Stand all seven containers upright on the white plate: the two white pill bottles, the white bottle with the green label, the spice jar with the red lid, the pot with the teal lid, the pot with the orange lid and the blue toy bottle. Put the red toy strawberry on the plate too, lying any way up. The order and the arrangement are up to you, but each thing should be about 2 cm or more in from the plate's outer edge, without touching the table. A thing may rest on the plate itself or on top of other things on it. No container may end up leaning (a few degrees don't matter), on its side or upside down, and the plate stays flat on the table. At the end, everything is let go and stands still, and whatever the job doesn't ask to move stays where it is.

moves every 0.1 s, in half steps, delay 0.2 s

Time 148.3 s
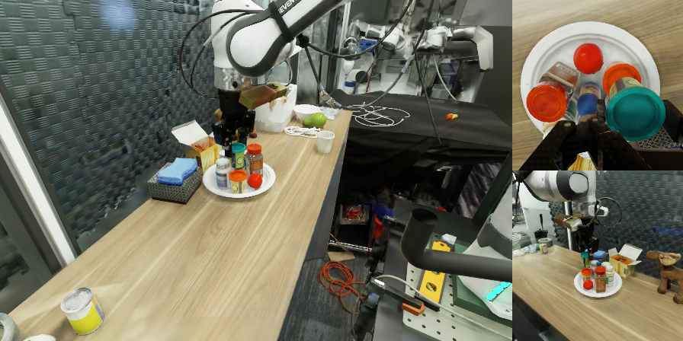C531 R485584411500600499441499419051e586473367

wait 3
R498512500
R498520500
R498528501
R495530503
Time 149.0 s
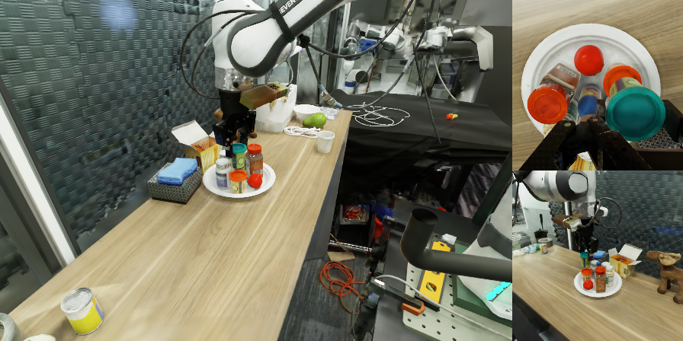C531 R486585410501600499441500419051e587473367

R491530504
R486532507
R484532508
R483532510
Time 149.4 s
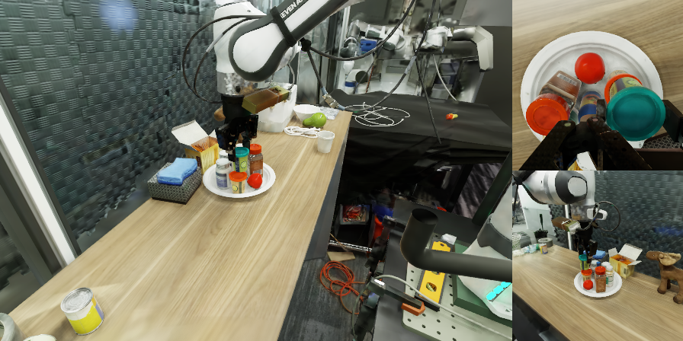C531 R487588409502600498441500419051e586473368

R483526510
R483522510
R483516510
R483514510
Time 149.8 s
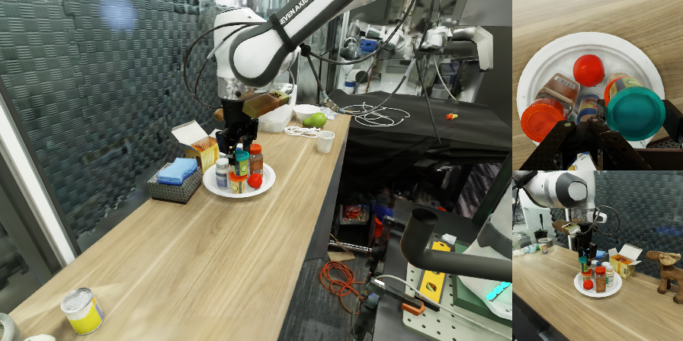C531 R487590409502600498441499419051e586473368

R483512510
R483512510
R488512509
R492510508
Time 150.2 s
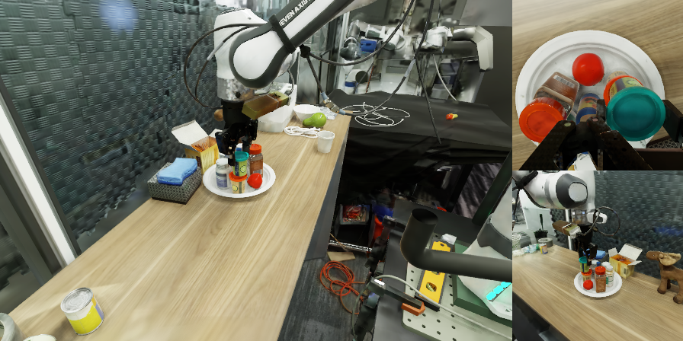C531 R486590410501600498441499419051e585474368

R494506507
R497500505
R497496505
R497496503
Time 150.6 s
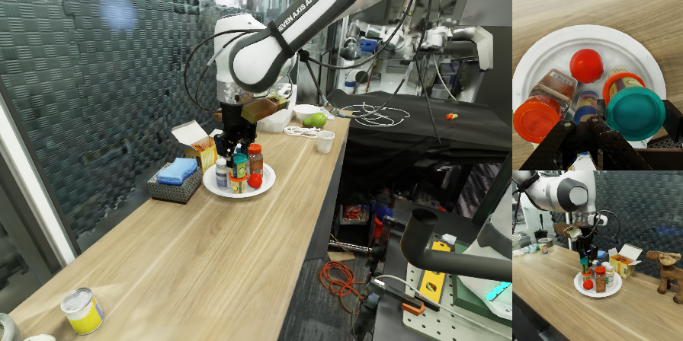C531 R486592410500600498441499419051e585474369

hold
hold
hold
R500500498500500498522
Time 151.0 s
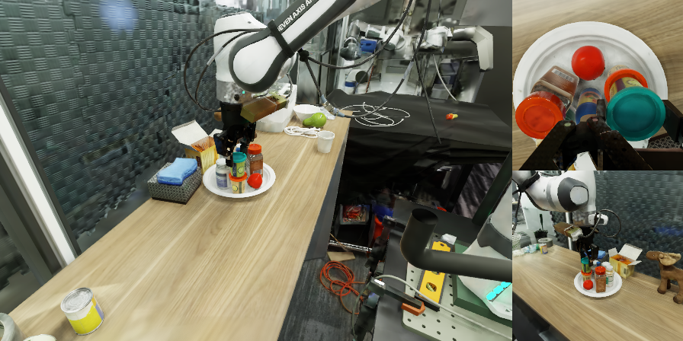C531 R485591411500600499441499419051e585475369

R500500498500500498522
R500500498500500498522
R501500496500500498517
R503502497499500498507
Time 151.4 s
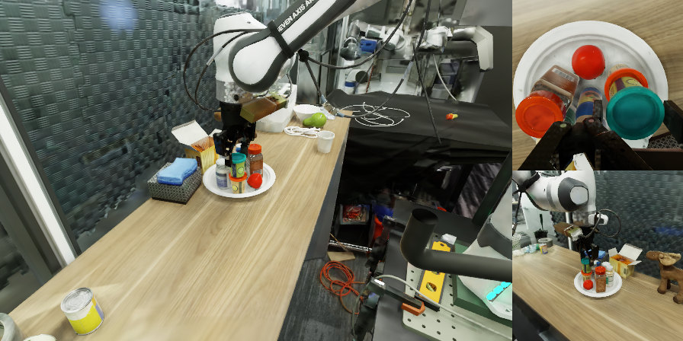C531 R485591411500600500441500420069e584475369

R504502499
R504502499
hold
hold
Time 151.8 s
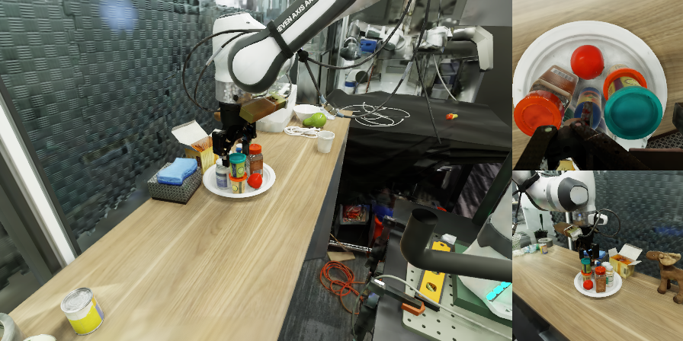C531 R485591411500600500441500420072e584475369

hold
hold
hold
R500482498
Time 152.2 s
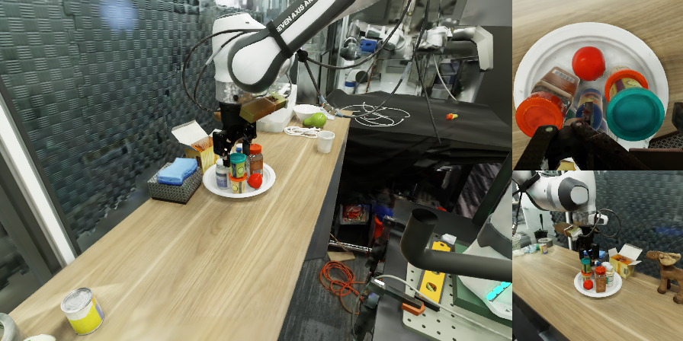C531 R485591411501600499441500420072e584475369

R500466498
R503440497
R510420492
R525408481
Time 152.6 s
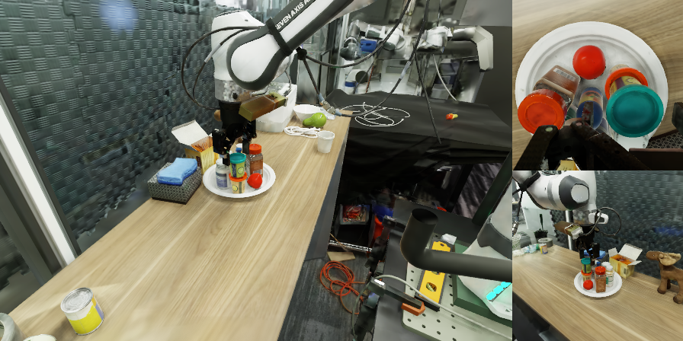C531 R485589412501600499440500420072e585474368

R539406472
R554414463
R565424458
R558450462
